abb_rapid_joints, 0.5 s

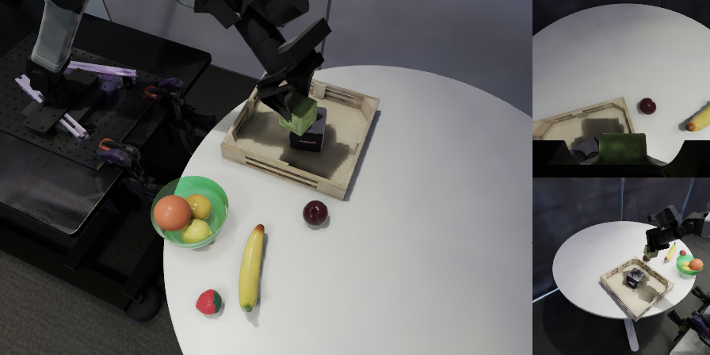R joints 13 126 113 -35 18 22, 554 88 200, 70 -16 -70, -26 -96 -4, 42. Camera 708 -401 770, -21 48 -85, 92 40 0
MoveAbsJ [12.8,125.9,113.1,-34.7,18.2,21.9], vmax, fine, tool0;
g_MoveTo 41.8;

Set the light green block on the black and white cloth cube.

MoveAbsJ [18.0,131.0,113.3,-29.9,0.9,0.7], vmax, fine, tool0;
g_MoveTo 0.0;
